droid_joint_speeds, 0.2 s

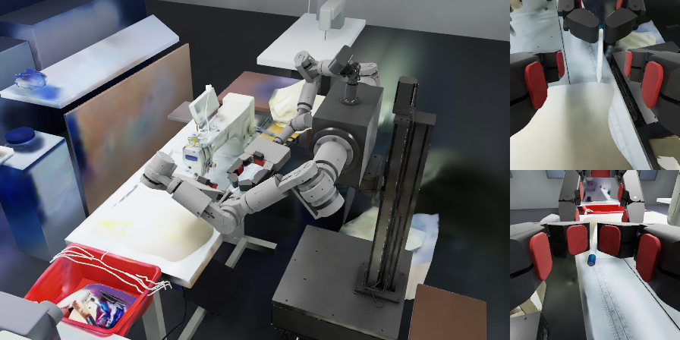R joints -15 70 -32 -101 -73 25 145, 399 107 219, 25 95 -20, 97 -25 0, 2. L joints -138 -85 93 -72 -68 118 72, 423 155 216, -21 -78 -59, -96 29 -4, 106. Camera -253 1516 1363, 31 -77 -56, -93 -37 0

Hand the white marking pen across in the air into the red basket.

[0.00, 0.00, 0.00, 0.00, 0.00, 0.00, 0.00, 1.00, 0.16, -0.12, 0.05, -0.22, 0.05, -0.05, -0.12, 0.00]
